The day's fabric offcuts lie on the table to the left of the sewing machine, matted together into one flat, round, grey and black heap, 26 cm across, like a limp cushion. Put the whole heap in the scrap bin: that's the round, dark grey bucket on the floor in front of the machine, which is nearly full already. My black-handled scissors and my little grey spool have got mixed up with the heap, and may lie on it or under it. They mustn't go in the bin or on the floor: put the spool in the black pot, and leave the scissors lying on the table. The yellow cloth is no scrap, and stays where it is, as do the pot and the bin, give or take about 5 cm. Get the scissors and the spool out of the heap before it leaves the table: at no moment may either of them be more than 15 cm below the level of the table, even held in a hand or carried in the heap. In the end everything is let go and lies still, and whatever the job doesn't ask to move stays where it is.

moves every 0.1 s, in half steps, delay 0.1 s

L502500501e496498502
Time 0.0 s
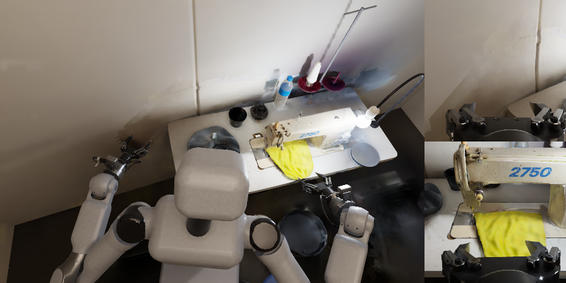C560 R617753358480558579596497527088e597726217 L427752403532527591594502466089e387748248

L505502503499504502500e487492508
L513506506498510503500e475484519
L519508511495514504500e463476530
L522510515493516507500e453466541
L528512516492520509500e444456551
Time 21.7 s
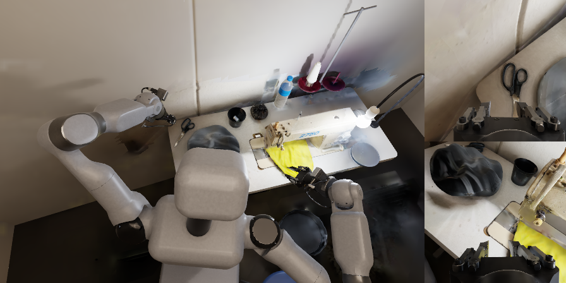C560 R591751362461571558561473574032e615706229 L460753429516591537591501459040e410636335

R471498504499482490500
R468498505498480489500
R474500502498484492500
R475500505501486491500
R473500504499486490500
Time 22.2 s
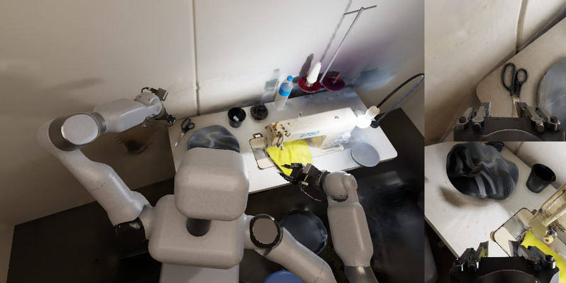C560 R585751363459575552547469582032e619704235 L460753429516591537591501459040e410636335

R468498505499484490500
R469498506502484489500
R478500504500490493500
R476500503500490493500
R473500504501486491500
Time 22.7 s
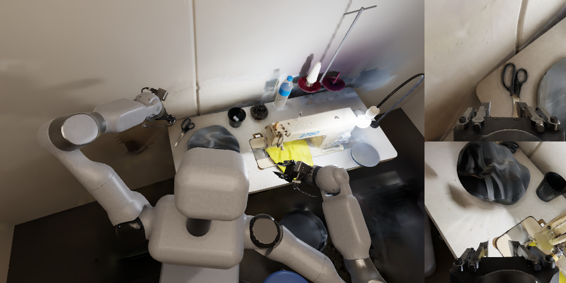C560 R579751364460578548535465587032e623704241 L460753429516591537591501459040e410636335

R468500505502484489500
R469500506502484489500
R476500503500488493500
R476500503500490493500
R474500507501488491500
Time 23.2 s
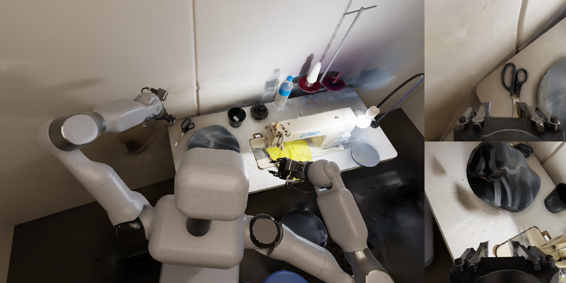C560 R573751366461580545523462589032e627703247 L460753429516591537591501459040e410636335

R468502505502484489500
R469502506501484488500
R476500503500488493500
R477500506500488493500
R475502505501488491500
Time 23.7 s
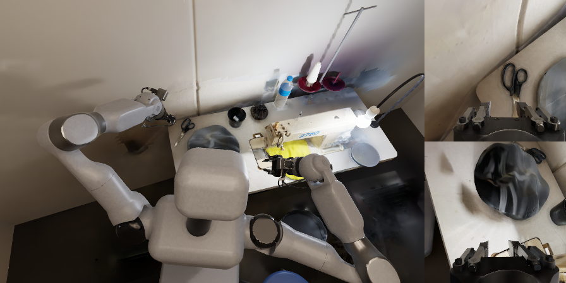C560 R566751367463583541509459591032e631703256 L460753429516591537591501459040e410636335

R468500508502486489500
R471500507502484489500
R478500504500488493500
R479502505500490493500
R476502510501488491500
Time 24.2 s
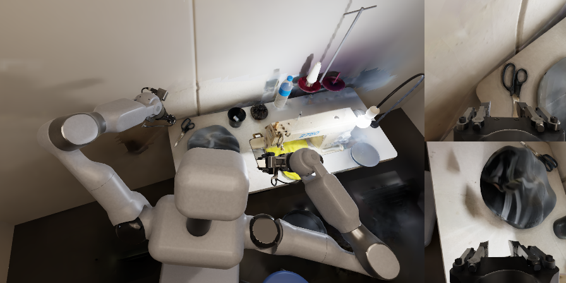C560 R560751369465586538495458591032e634703267 L460753429516591537591501459040e410636335

R471502512502484489500
R472502510502484489500
R479500505500490493500
R480500508501494496500
R478500514
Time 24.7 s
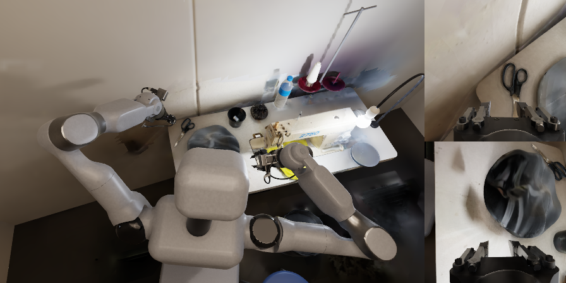C560 R554752372468588535482458589032e636702279 L460753429516591537591501459040e410636335

R474502517499496497500
R476502518499496497500
R477502516499496497500
R477502516499496497500
R476504515499496497500
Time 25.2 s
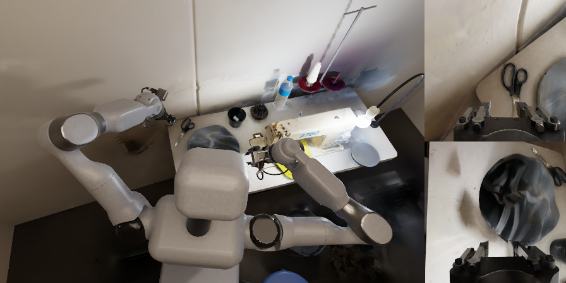C560 R548752375469589534479458588032e636702289 L460753429516591537591501459040e410636335

R485502512
R487502513
R483502518501498498500
R478504519
R479504520499498497500
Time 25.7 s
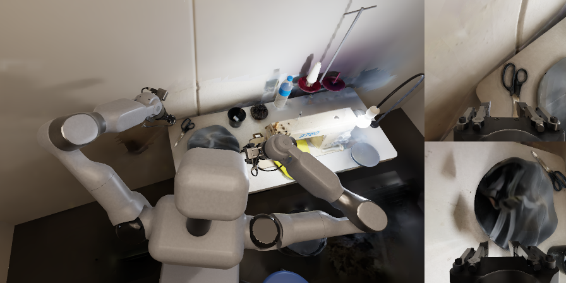C560 R542753379469589534475459588032e635702299 L460753429516591537591501459040e410636335

R478504522e491482542
R479504520499498497500e492478538
R481502521
R482502519
R482502519501498498500
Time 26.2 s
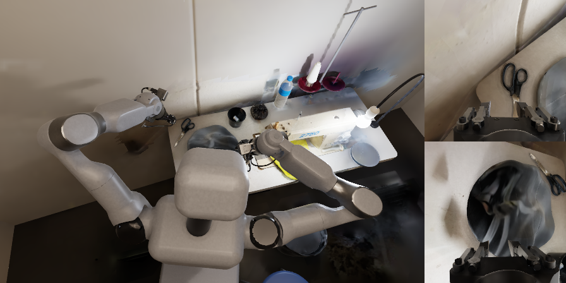C560 R537754383471590533473459587032e633699308 L460753429516591537591501459040e410636335

R479504520
R478504522499498497500
R480504523e487476534
R479504520499498497500e486472532
R483502522
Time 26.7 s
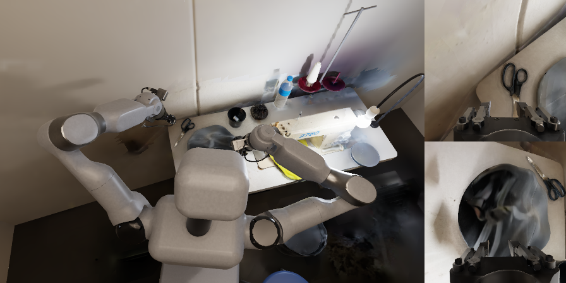C560 R531755388471590532471460587032e630697318 L460753429516591537591501459040e410636335

R481504521501498498500
R482504519
R483504518499498497500
R484504516e486478524
R487504515e488476518
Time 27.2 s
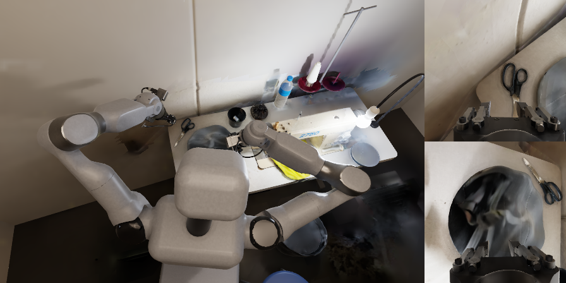C560 R526755393472591532468460586032e626694325 L460753429516591537591501459040e410636335

R490502515
R489502512
R491502511501498498500
R491502511
R492502509
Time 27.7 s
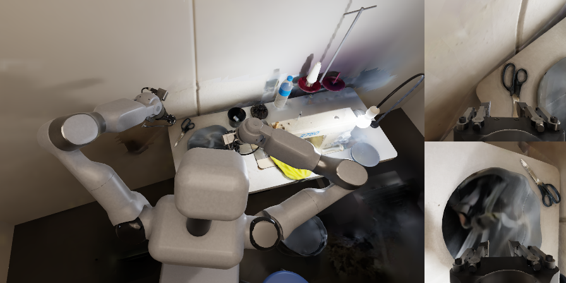C560 R524756396473591532467460585032e624691329 L460753429516591537591501459040e410636335

R492502509e491480511
R494504508e490478508
R496500509
R494500508499498497500
R493500507
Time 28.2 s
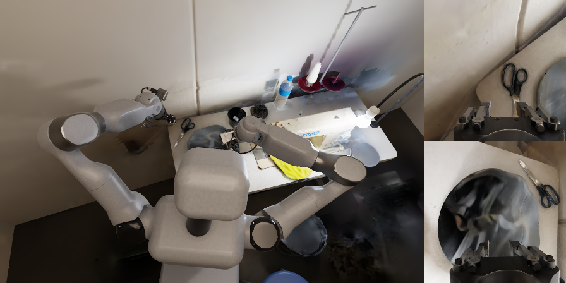C560 R522756397473591532466460585032e622688331 L460753429516591537591501459040e410636335

R493502507
R494502508
R494502508e491482506
R494504508e491478506
R494500508
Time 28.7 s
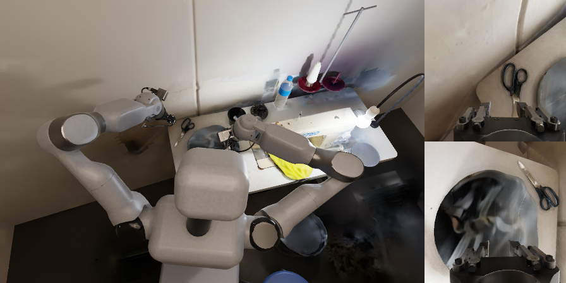C560 R520757399474591531466461585032e620686334 L460753429516591537591501459040e410636335

R496500507
R498500503
hold
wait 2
R498512506
R496522509
